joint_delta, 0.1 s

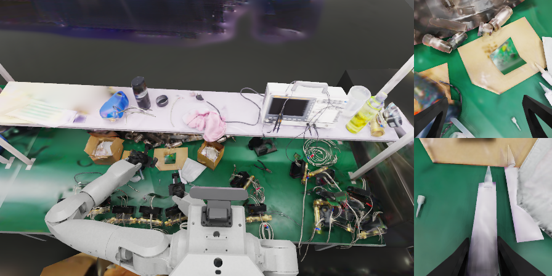R joints -11 3 55 80 -47 -32 -50, 472 240 32, 60 22 -77, 25 -97 -9, 34. L joints 49 74 -77 -97 77 27 -4, 595 405 168, 57 -21 -79, -37 -93 -1, 89. Camera -96 46 1502, 55 0 -84, 4 -100 3

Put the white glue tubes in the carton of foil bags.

R497483480564493463479466 L501500499500500500500501
